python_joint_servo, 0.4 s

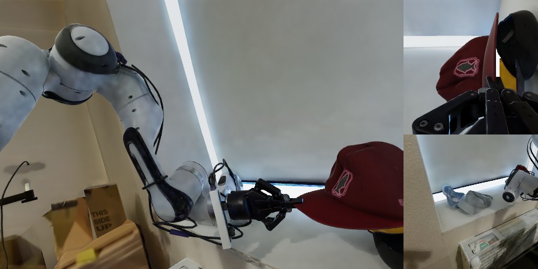R joints 6 38 -13 -126 -98 103 73, 509 -309 126, 13 -99 -2, 1 3 -100, 4. Camera 36 -453 323, 80 60 3, 59 -76 -27
arm.servo_j([0.109, 0.655, -0.230, -2.198, -1.709, 1.793, 1.272])
arm.gripper.move(0.004)

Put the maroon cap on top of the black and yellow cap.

arm.servo_j([0.108, 0.650, -0.246, -2.177, -1.711, 1.769, 1.230])
arm.gripper.move(0.000)
